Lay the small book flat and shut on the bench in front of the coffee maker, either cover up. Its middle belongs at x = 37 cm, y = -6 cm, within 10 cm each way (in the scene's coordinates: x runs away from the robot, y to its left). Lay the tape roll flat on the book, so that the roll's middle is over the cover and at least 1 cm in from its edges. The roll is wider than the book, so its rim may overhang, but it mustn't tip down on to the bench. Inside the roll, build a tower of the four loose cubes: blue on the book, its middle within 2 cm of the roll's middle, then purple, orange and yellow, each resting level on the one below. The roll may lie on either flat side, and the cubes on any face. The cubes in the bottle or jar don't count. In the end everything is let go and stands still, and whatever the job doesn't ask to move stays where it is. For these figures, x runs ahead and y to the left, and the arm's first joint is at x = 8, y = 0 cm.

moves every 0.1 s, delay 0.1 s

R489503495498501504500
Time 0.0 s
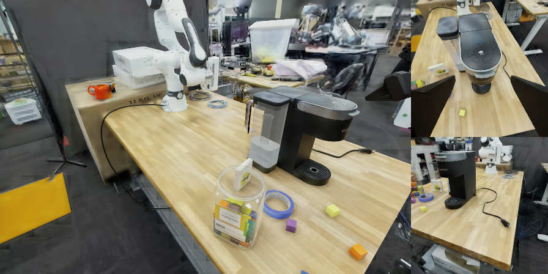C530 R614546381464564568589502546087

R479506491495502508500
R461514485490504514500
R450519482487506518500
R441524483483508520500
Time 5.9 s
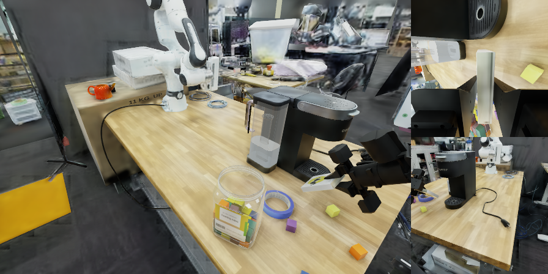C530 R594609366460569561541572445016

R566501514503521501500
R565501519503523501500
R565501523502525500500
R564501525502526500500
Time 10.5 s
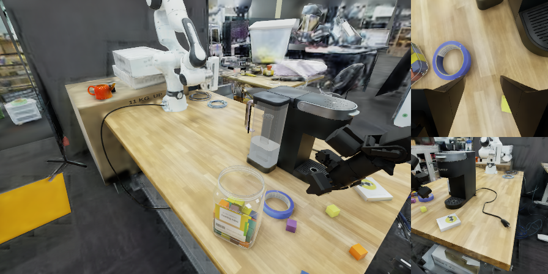C530 R579618365464588531586519548049

R448500526505461483500
R465506518503474489500
R481512511502485494500
R493510504500494498500
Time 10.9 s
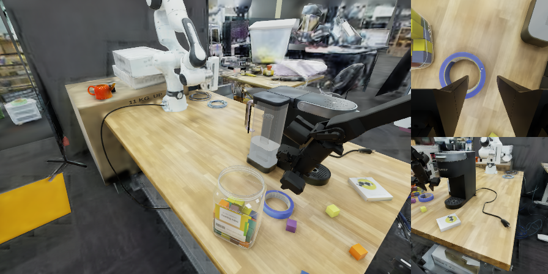C530 R561620373469593520557501582044

R498504501
hold
hold
hold
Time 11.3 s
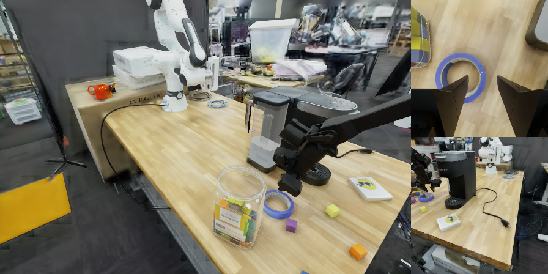C530 R560622374470593518554501584044

hold
R500508501
R499517501
R500525500
R501528500
R501523500
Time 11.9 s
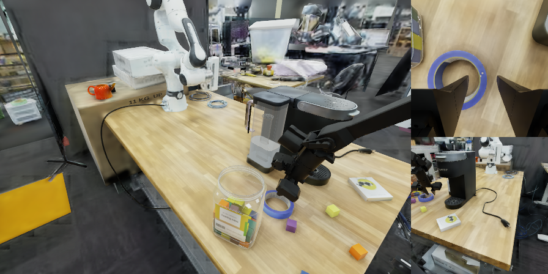C530 R560629374469593518554501584044

R500517500
R500509500499500499463
R500504500499500499463
R500501500500500500476
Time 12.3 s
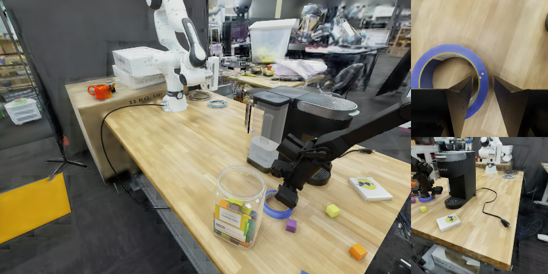C530 R560634374470594518554501584013

R500501500500500500494
R500501500500500500495
R500500500500500500495
hold
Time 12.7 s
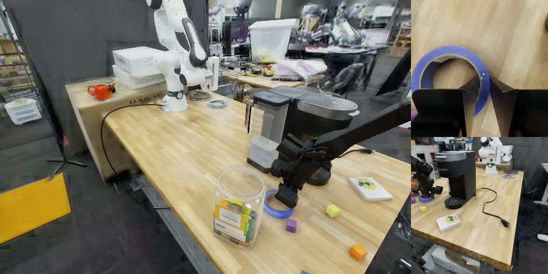C530 R560634374470594518554501584012

hold
R501489500
R501477499
R515467493500501500490
R530462488500502500490
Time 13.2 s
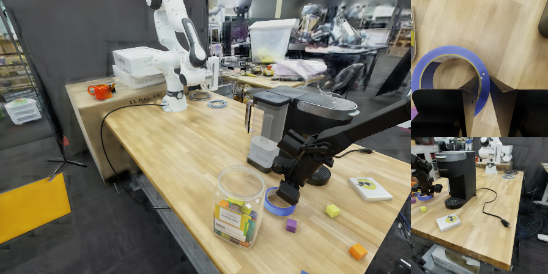C530 R562629374470594518554501584012

R547479481500504500490
R556494478500505500490
R562503478500507500490
R563501482500508500490
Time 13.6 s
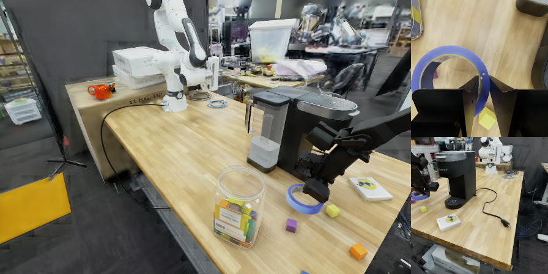C530 R581622367472594519559501581012

R563500488500511500490
R565499494500514500490
R565498502500518500490
R564498508500520500490
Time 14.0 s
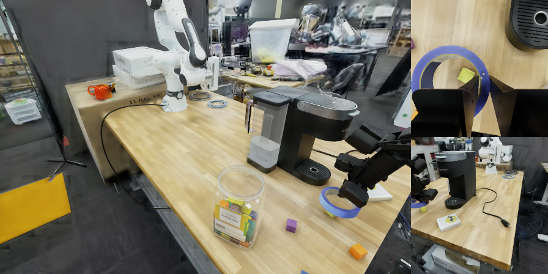C530 R607621363476594524572501569012

R562496516501523501490
R562496521501525500490
R559495528500524500490
R557495532500523500490
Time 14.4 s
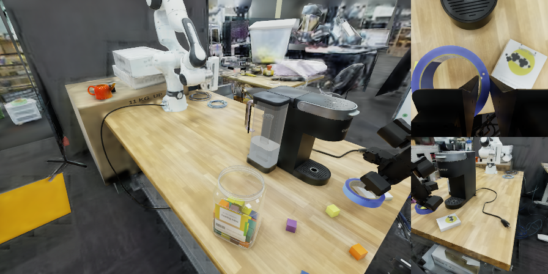C530 R631620370484594531590501543012

R552496533501520500490
R548499532501518500490
R530507521501511500490
R515514511501505500490
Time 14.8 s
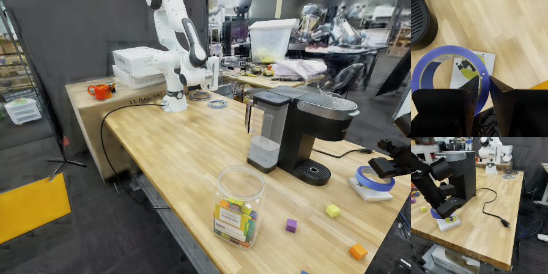C530 R653620383494594535599501515012

R504511503
R502503502
R499499501
hold
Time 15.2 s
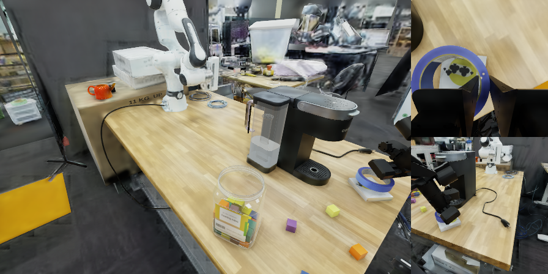C530 R653623384494594534599501514012

hold
hold
hold
R500506501
R500513502
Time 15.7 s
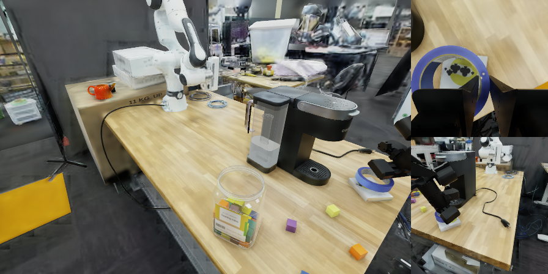C530 R653623384494594535599501515012

R499515502
R499512501
R500508501
R500506500
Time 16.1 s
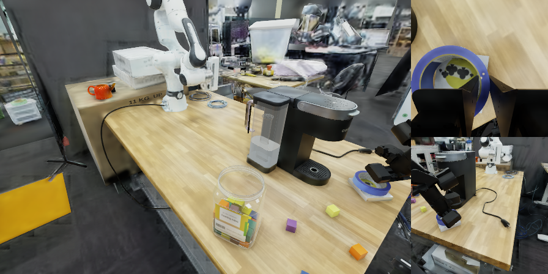C530 R653629384494594535599501515012

R500503500500500501531
R500502500500500501531
R500501500500500500527
R500501500500500500505
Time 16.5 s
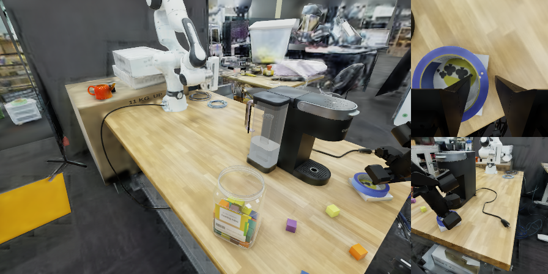C530 R653630385493594535599502515045

hold
hold
hold
hold
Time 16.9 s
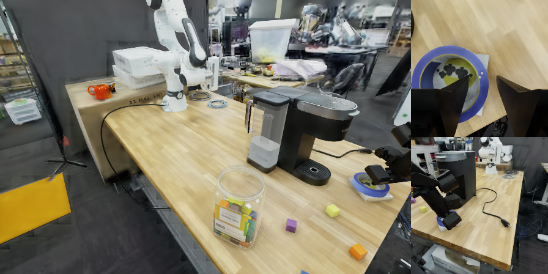C530 R653630384493594535599502515042

R500488500
R500476501
R492461496500498500500
R485453490500497500500
R467470475498492500500
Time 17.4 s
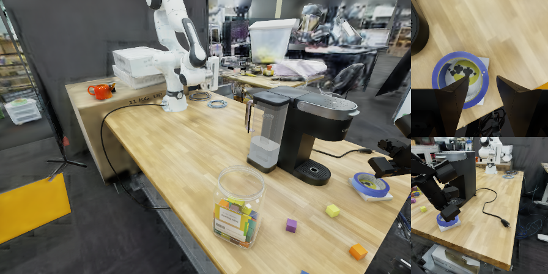C530 R650616383492594534598502518042

R454490465498489500500
R447503459497485500500
R448503459497484500500
R447502459497481500500
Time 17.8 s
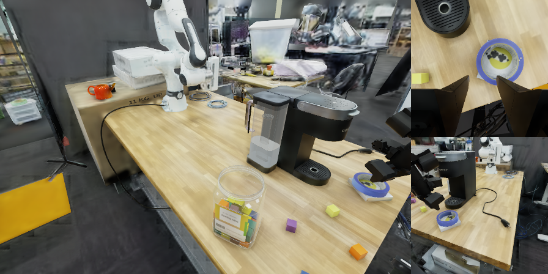C530 R631614368486595529593502536042

R447502459498481500500
R448502459498480499505
R448502459498480499505
R447501459498480499505
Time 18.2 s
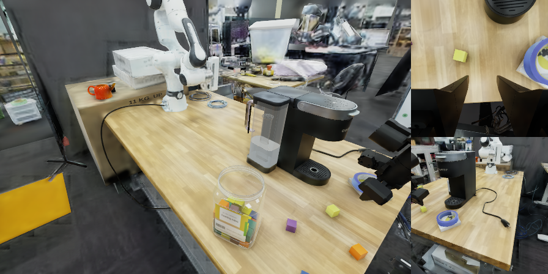C530 R610615351480596521580503560047

R447501460499481499500
R448501460499482498500
R448501460499483498500
R447500461500486499500
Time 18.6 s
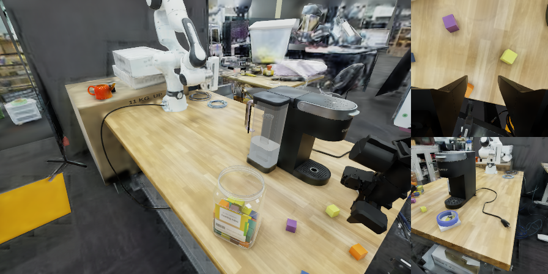C530 R589615334478597514562502579047

R447500460500488499500
R447500460500489499505
R447500459500490499505
R450502463500493499500
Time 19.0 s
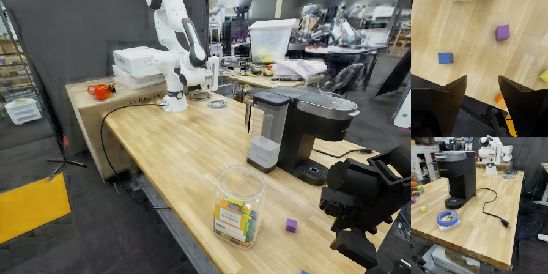C530 R568616318478597511548501588051

R453503465500495499500
R469508477
R482512487
R495510496
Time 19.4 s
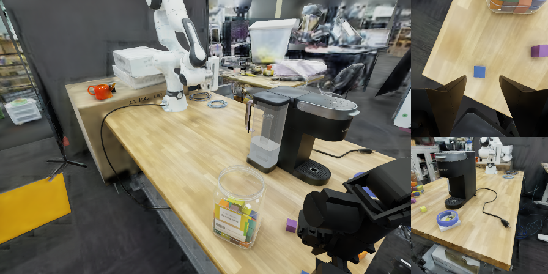C530 R556619308479597510544500590051

R497503499
hold
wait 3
R499509500500502500500
R498518500500504500500
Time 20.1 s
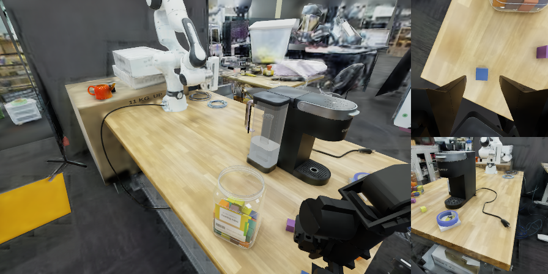C530 R555621308478597510545500589051

R499526500500504500500
R500530501
R500525500
R500517500
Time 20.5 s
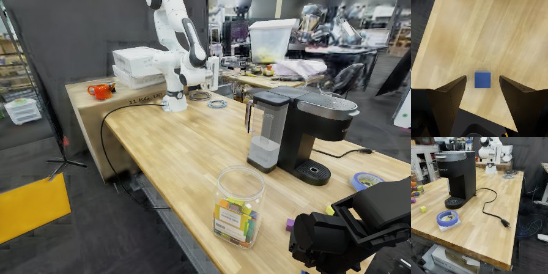C530 R554632308479597511548500588051

R500509500500500500464
R500504500500500500464
R500501500500500500478
R501501500500500500494
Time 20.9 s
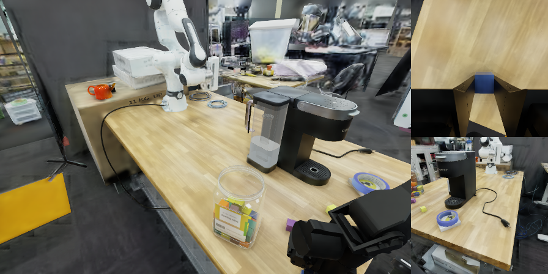C530 R554634308479597511548500588022

R501501500500500500495
R500500500500500500494
R501488500500500499504
R501476500
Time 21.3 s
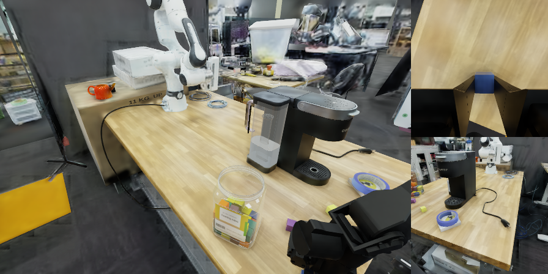C530 R555633308479597511548500588022

R514465509500501502500
R529462517500502504500
R546476526501504505500
R554491531501505505500
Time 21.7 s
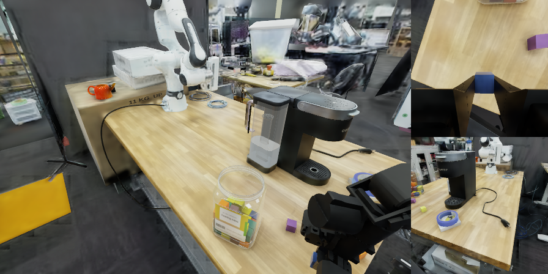C530 R565619314476596513551502586022

R557498534501507506500
R557497534501509506500
R556498535502512504500
R555498537502514503500
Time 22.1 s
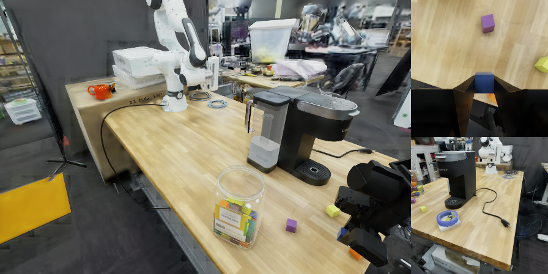C530 R587618328471594517562505579022

R554497540502517502500
R553496542502519501500
R552496543501522499500
R551497544500522498500
